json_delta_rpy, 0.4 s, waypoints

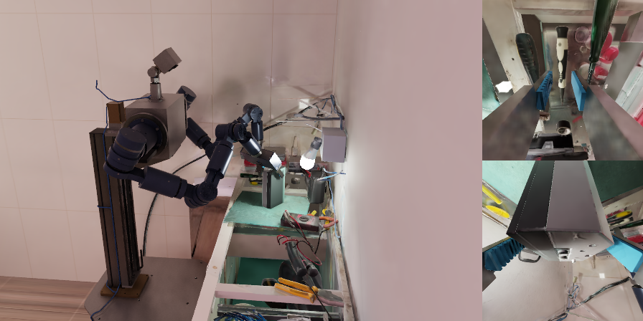R 482 30 156, 41 53 -74, -79 61 0, 91. L 414 289 47, 8 0 -100, -1 100 0, 26. Camera 526 -1714 845, -10 93 -34, 99 10 0

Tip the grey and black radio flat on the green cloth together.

{"right": {"position": {"x": -0.1, "y": 0.1, "z": 0.0}, "grip": 0.55}, "left": {"position": {"x": 0.0, "y": -0.2, "z": -0.2}, "grip": 0.27}}
